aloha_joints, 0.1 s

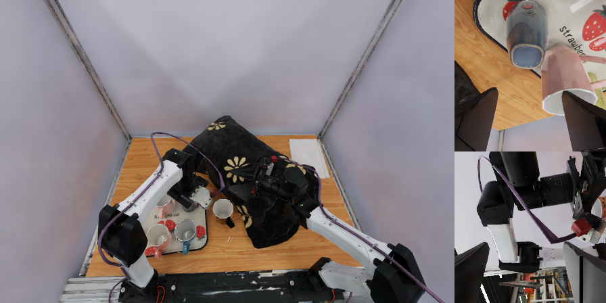R joints 32 71 45 25 -31 100, 267 -4 316, 46 89 -1, -18 7 -98, 80. L joints -27 101 92 -80 0 99, 313 189 153, 0 0 -100, -82 58 0, 71. Camera -66 33 891, 62 -3 -79, -4 -100 1
[-0.469, 1.766, 1.607, -1.397, -0.007, 1.725, 0.84, 0.556, 1.246, 0.791, 0.440, -0.537, 1.738, 0.94]

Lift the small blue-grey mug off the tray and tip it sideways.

[-0.471, 1.765, 1.594, -1.388, -0.012, 1.722, 0.84, 0.556, 1.246, 0.791, 0.440, -0.537, 1.738, 0.95]
